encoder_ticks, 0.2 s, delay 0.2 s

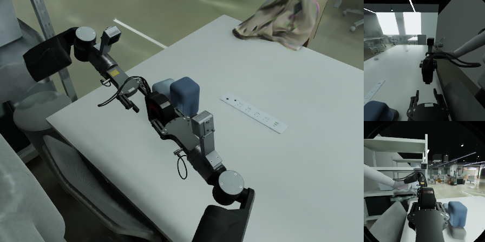R joints 21 34 -23 -92 50 4 60, 424 -9 311, 11 98 19, 99 -10 -3, 42. L joints -37 48 29 -93 -37 24 -73, 432 87 277, 4 -93 -37, -100 -5 2, 51. Camera 81 -425 853, 48 48 -73, 70 -71 0
2288,2433,1783,996,2611,2097,2733,42,1626,2596,2377,986,1626,2325,1215,51

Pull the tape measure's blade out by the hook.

2284,2382,1778,1056,2651,2004,2775,0,1532,2569,2478,1087,1603,2235,1141,50
